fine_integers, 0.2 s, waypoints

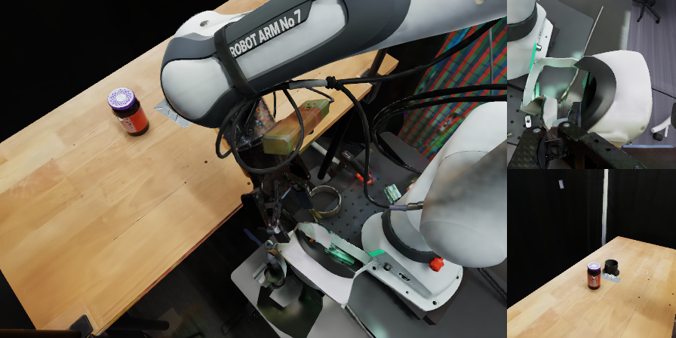R 135 200 244, -78 6 -62, -23 90 37, 88. Camera 61 362 770, 34 -29 -89, -65 -76 0
13473,20003,24353,4744,-22069,-3063,8757

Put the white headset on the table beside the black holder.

11775,20367,24368,4958,-22320,-3558,8724
